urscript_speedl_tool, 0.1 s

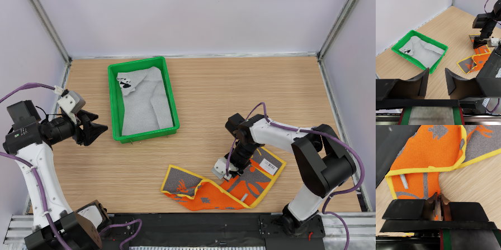R 132 933 346, -39 84 -37, -72 -3 69, 9. L -274 689 416, 70 32 64, 67 -1 -74, 44. Camera 954, -2 86 50, 100 2 0

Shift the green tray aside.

speedl(in_tool([0.065, 0.120, 0.055, -0.18, -0.02, 0.36]), a=5) # right
rq_move(255) # right
speedl(in_tool([0.000, 0.000, 0.000, 0.00, 0.00, 0.00]), a=5) # left
rq_move(132) # left
